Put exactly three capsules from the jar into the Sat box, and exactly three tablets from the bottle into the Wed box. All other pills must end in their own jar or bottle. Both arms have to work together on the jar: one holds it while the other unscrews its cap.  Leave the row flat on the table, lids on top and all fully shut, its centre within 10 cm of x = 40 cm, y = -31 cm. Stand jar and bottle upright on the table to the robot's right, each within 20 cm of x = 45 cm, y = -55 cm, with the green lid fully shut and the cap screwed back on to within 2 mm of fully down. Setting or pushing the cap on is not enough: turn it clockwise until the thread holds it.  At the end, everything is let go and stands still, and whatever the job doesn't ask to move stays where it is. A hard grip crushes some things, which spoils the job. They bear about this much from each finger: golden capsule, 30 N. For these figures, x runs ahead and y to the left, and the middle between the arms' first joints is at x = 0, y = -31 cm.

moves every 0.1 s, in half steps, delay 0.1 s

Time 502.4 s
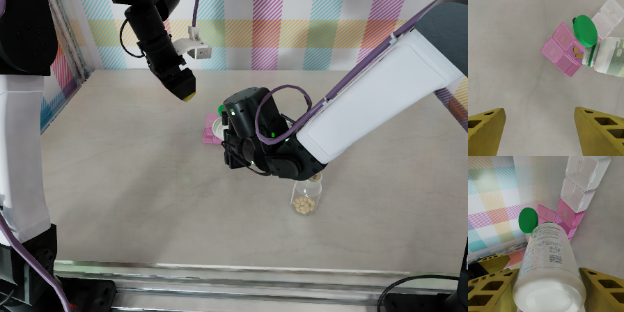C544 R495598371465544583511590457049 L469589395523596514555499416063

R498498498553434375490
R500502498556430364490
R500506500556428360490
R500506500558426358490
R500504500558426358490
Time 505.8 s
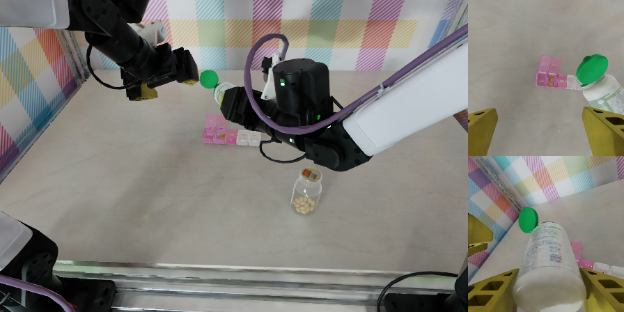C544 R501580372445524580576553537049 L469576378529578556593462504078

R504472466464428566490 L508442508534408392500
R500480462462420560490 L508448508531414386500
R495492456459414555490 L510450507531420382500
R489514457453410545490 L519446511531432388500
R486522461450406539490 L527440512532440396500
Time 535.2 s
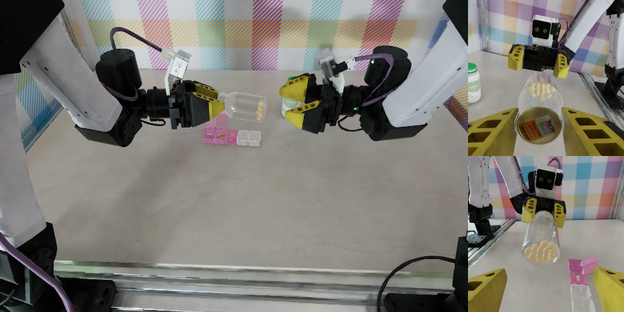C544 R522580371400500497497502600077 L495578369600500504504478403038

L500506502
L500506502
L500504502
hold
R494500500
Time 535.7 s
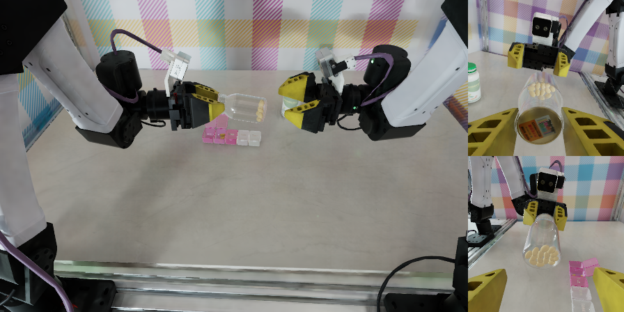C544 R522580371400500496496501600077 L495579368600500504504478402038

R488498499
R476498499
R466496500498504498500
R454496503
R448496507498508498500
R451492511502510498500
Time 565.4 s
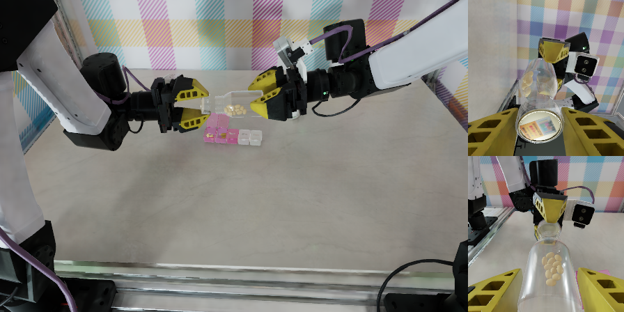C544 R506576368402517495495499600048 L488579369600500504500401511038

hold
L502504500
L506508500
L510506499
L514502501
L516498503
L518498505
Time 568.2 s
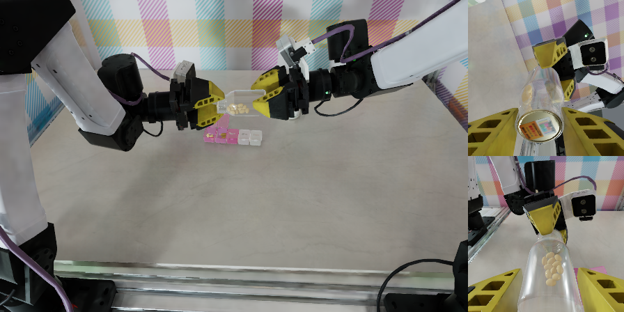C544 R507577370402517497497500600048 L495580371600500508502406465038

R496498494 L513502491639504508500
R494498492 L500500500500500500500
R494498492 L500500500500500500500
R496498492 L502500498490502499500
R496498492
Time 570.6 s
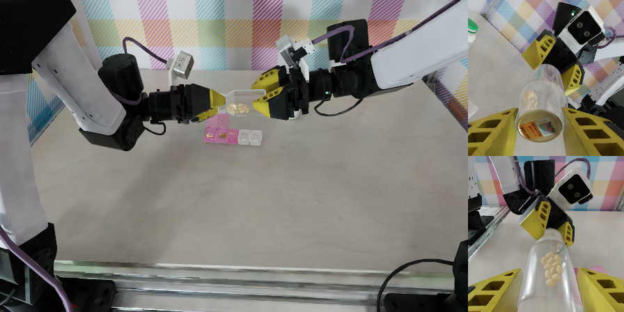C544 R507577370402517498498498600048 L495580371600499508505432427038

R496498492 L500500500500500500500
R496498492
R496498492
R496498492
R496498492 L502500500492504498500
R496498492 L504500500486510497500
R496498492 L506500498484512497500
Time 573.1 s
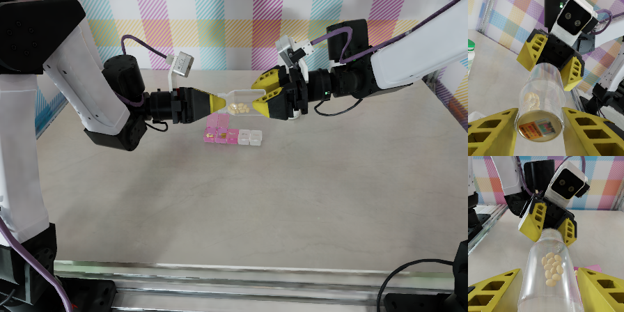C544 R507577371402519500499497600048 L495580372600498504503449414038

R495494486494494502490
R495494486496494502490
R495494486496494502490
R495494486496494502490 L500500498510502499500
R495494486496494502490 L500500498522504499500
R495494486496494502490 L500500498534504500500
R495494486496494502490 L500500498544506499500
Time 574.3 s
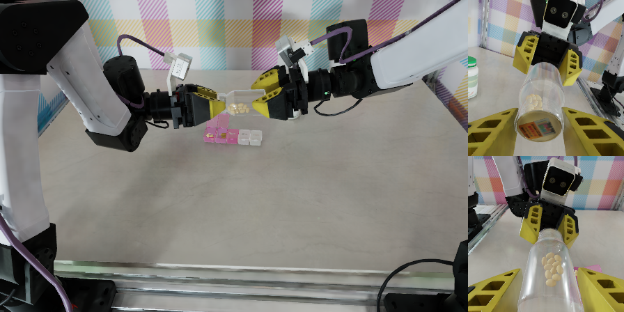C544 R507577371402519500499497600048 L495581372600497503502471404038

R497494486494494502490 L502500500532502500500
R497494486494494502490 L502500500522502501500
R497494486494494502490 L502500500516502499500
R497494486494494502490 L502500500514502499500
R497494486494494502490 L502500500512502499500
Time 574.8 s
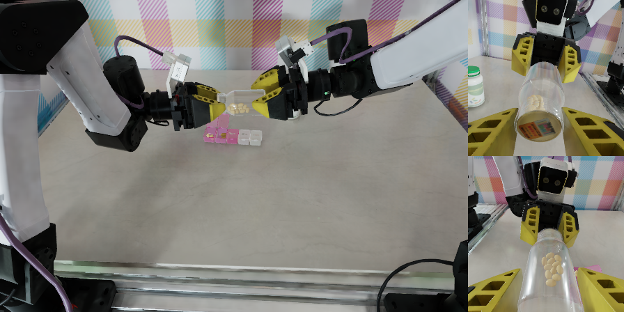C544 R507577371402519500499497600048 L495581372600497502502482402038

R497494486494494502490 L502500500512502499500
R497494486494494502490 L502500500512502499500
R497494486494494502490 L502500500512502499540
R497494486494494502490 L502500500512502499540
R501494490494496502490 L500498500510502499531
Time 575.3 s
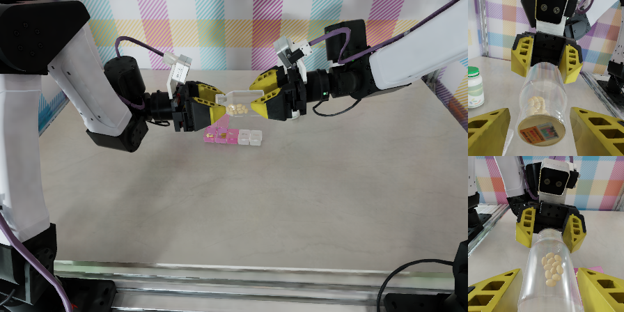C544 R506577369402519498497497600048 L496581371600497502501483401065

R512494501 L494494504508500500509
R514496505 L494494502504500500505
R510496505 L494496502
R510498505 L496498500
R508498504 L496498500
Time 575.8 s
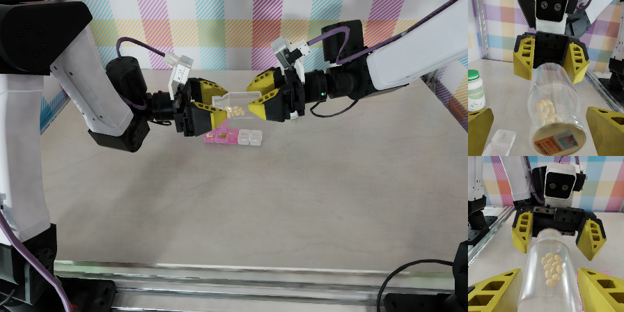C544 R505577368402517495495499600048 L496581371600496501501487401085

R504498502 L496498500488500501500
L498498500476500499500
L498498500448498499500
L498498502424498499500
L500498502396492498500
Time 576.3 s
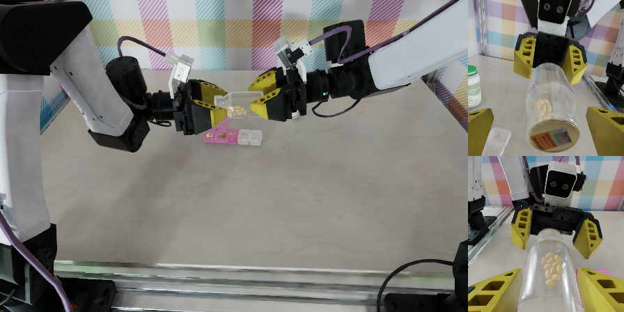C544 R506577369402518496496500600048 L496581371600496501500476403085

L502498500376488498500
L506498502363474494500
L510496503359462494500
L518496505363446490500
L521500511369432488500
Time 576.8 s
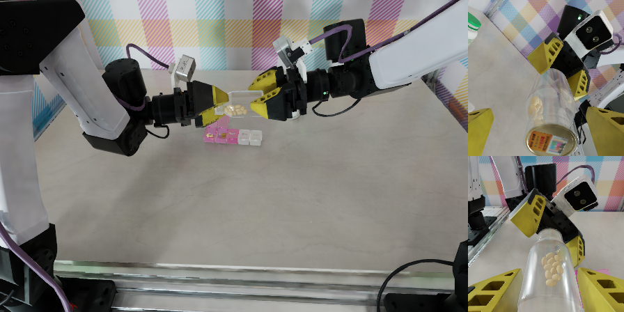C544 R506576369402517496496500600048 L497580371599499513507420440085

L517508517379418487500
L512516525389406487500
L504520530407398488500
L496526532419392491500
L486532531436398494500
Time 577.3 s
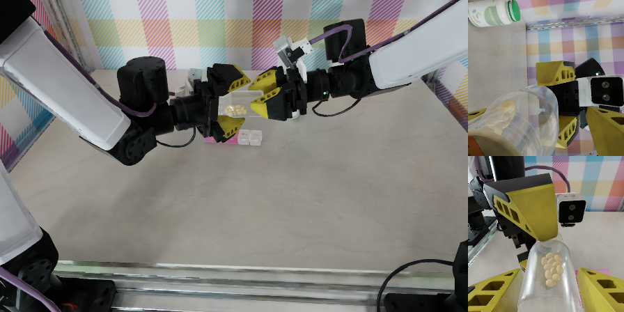C544 R506576369402517496496500600048 L506577369586511550511401502085

L476530534450402497500
L470514536466418498500
L468498532478434497500
L465496522488454497500
L471494514492470496500
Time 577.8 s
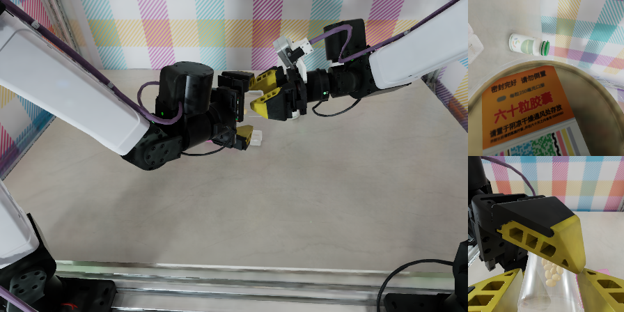C544 R506576369402517496496500600048 L508582373558527577504405531085

L478492507496480496500
L486488503498486496500
L492484500500490496500
L494484498500492496500
L496482498
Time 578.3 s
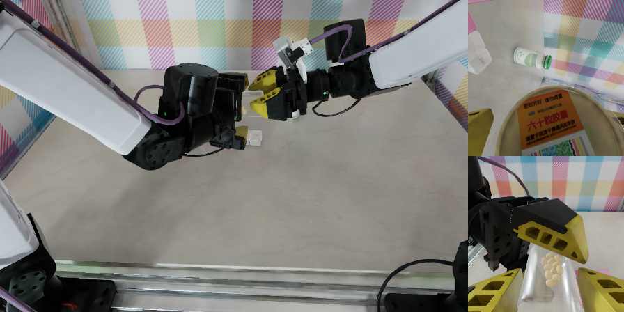C544 R506576369402517496496500600048 L505583374550530581501406534085

L496484500
L498490502
hold
hold
hold
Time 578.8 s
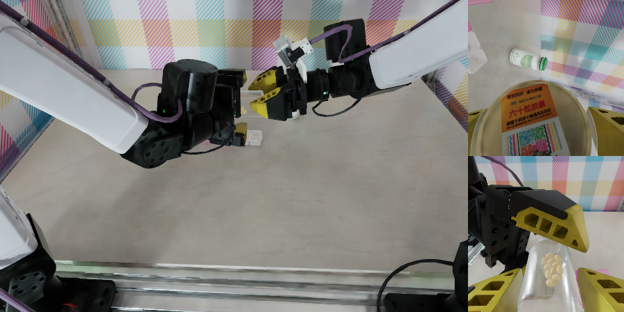C544 R506576369402517496496500600048 L505581374549528583499406533085

hold
hold
L502500500500502502460
L502500500500502502460
L502500500500502500478
L502502498500502502495
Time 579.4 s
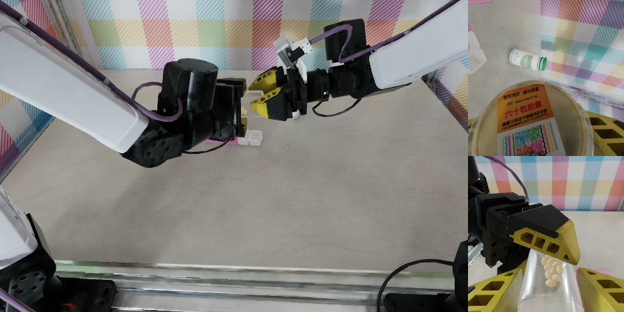C544 R506576369402518496496500600048 L505581374549528583499406533049

L500502498500502502495
L502502498500502502495
L502502498500502502505
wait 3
R500500500502500500530
R500500500502500500530
R500500500500500500520
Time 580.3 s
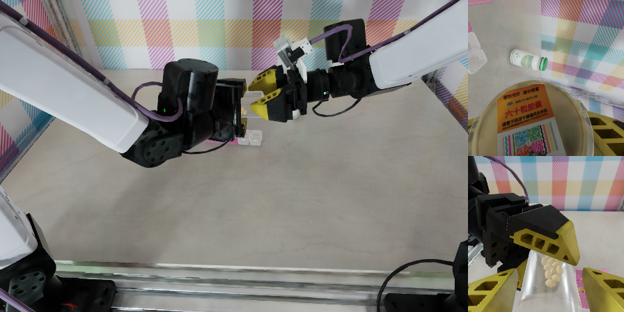C544 R506576369402518496496500600066 L505581374549529582500406533049

hold
L500496500
L500496500
R508500502 L500496500
R516498501 L500496500
R536496500
R552492495 L500496500
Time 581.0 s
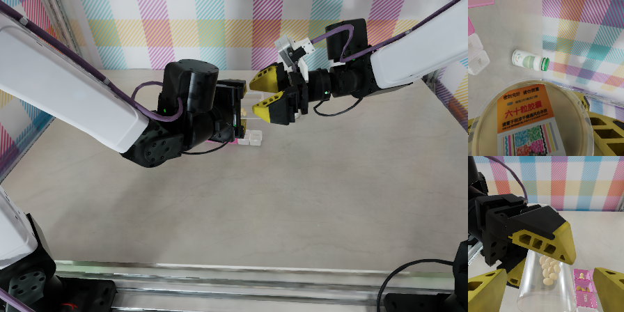C544 R508576369402518497497499600076 L504582374548530582501406534049

R571494482498502500500 L510492507502502502500
R580498469496504498500 L521488513504506508500
R585510447494514498500 L546478529511512519500
R584532425488520497500 L565478540512516531500
R579550409484530497500 L587492551515522547500
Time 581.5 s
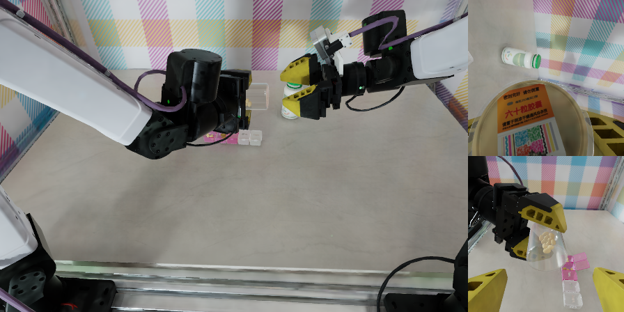C544 R523573368402519508507495600076 L508575377550525583502404528049

R573550415490536497500 L597510554516528561500
R562546430494538498500 L603528554518534573500
R553540445496538498500 L605538550521538581500
R536532466496530500500 L605552546523542587500
R527526478494524500500 L605564542526546591500
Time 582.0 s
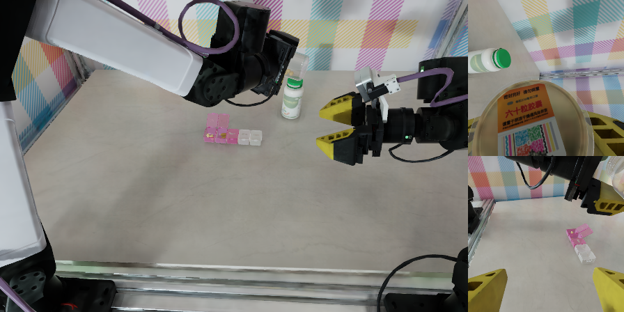C544 R537581350406521528528498596076 L529566390555526579533406508049

R516518493494514500500 L600580536530550592500
R510516497494510500500 L596594530532552592500
R504514500492506500500 L587612521534556592500
R502516498492504500500 L583622515538558592500
R502516496492504500500 L572636504539560590500
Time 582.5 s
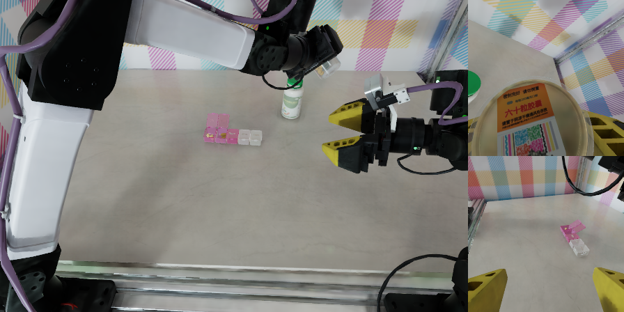C544 R539582349408521534534497594076 L549570400561536570570434472049

R502516496492504500500 L564644496541562588500
R502514496492502500500 L551652487539562580500
R502510498 L541654483537560574500
R500506500 L529648482530550560500
R500506500 L523638483525542549500
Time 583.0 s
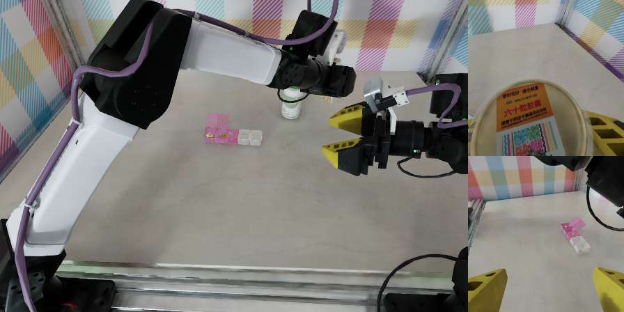C544 R539583348409521535536499593076 L559586400565546560575476438049

R500506500 L515620485516530533500
R500506498 L513606487509522521500
R500506498 L511588491505514512500
R500506498 L510578495502508506500
R500504500 L508570496
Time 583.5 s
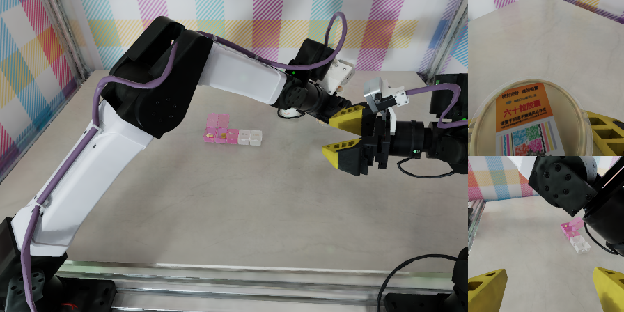C544 R539583348409521535536499593076 L560602398565554554565499424049

L506566494
L504562494
L504562492
L502564492494502504500
L502566492494502504500
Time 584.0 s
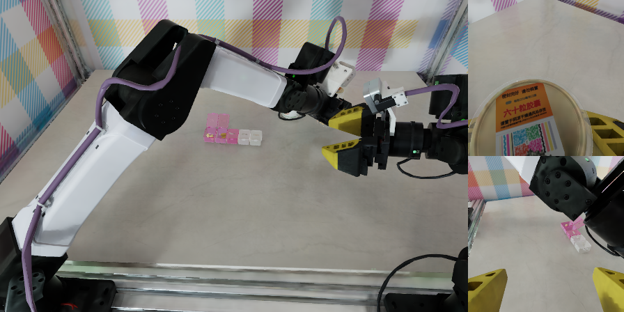C544 R539584348409522535536500593076 L561603399566552555564501423049

L501566490494502504500
L501566490494502504500
L499558490494502504500
L498538492494502504500
L500510498
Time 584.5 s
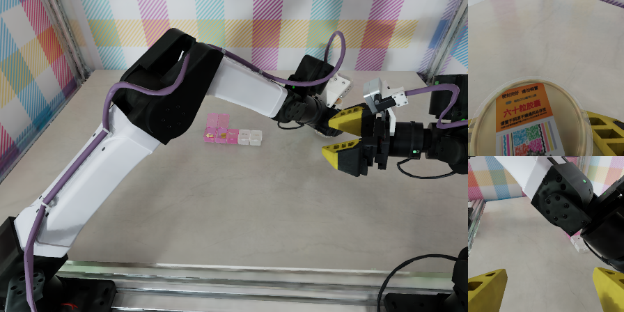C544 R539584348409522535536500593076 L561611398565554553563500422049

hold
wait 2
L498506500
L498510500
L500510500500500500531
L498510500500500500531
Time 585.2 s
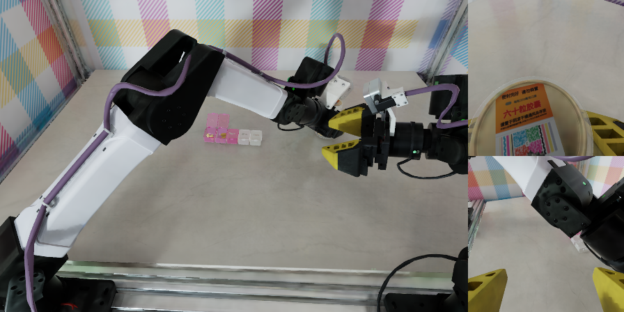C544 R539584348409522535536501593076 L562611398565554553563500422055

L498508502500498500518
hold
hold
hold
hold
hold
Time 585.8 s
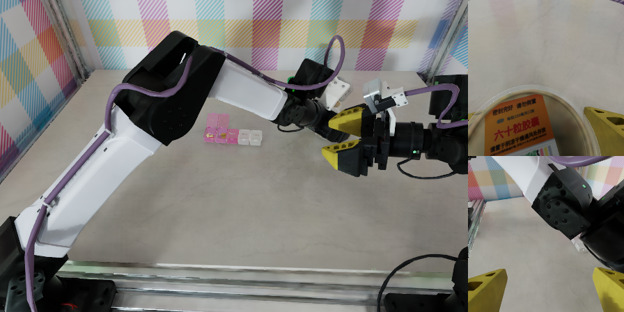C544 R539584348409522535536501593076 L562612398565554553563500422079

L494492498
L492482494
L483454491
L479418487
L469376484502502498500
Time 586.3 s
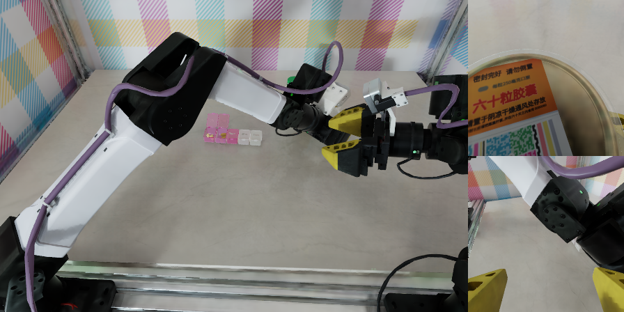C544 R539584348409522535536501593076 L560615396564556552563500422079

L463332482506502496500
L443326481506508500500
L423348479504514506500
R497500514492504498494 L392402474499524518500
R492502527484506497494 L366448476496530526500
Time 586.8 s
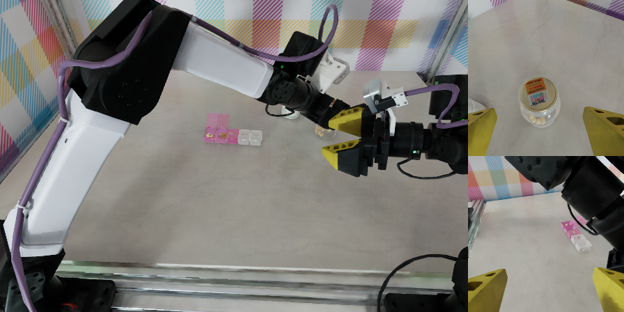C544 R539584348409522535536501593075 L552597391566557550559502420079

R481504557468514494489 L348478473492538533500
R473506582451522491492 L344486465490544533500
R460516603431532486488 L347482459489550525494
R457528613417540481492 L351480453489554519494
R453542611406548474488 L353480451489560511495
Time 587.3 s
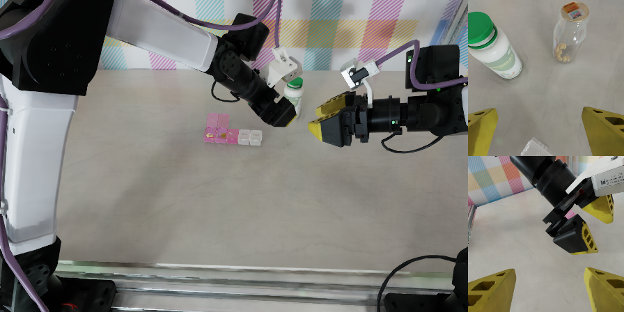C544 R534583363413533536543519588058 L523598390562571534543506410075

R452556601402554468491 L355484449486562505500
R451568579403560460487 L359484450486564493500
R452578561407564454492 L365482450485564481500
R454584539413568445490 L380480463486562465500
R459584524420570439493 L394482478487558453500
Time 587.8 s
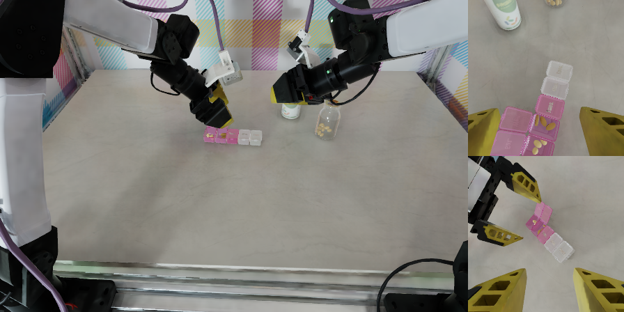C544 R522587383429563532566545559040 L496600391566573514519502402073

R466582504430574430500 L426486494491550446500
R473580490439574422500 L443486493491542442500
R486574473451570421500 L471476484491530448500
R500566462461564422500 L487464483491522454500
R521554457472552432500 L500456474488514467500
